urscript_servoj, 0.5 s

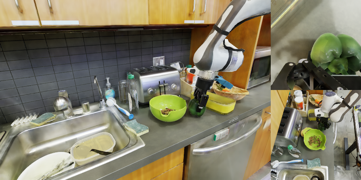R joints -5 2 5 -153 23 160 -75, 441 7 45, 10 14 -98, -80 60 0, 74. Camera -4 573 403, 85 -41 -34, -45 -89 -6
servoj([-0.0883, 0.0388, 0.0907, -2.6637, 0.4004, 2.7976, -1.3093])
rq_move(37)

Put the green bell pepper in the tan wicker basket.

servoj([-0.0952, -0.1215, 0.0565, -2.6750, 0.3009, 2.6420, -1.2381])
rq_move(155)
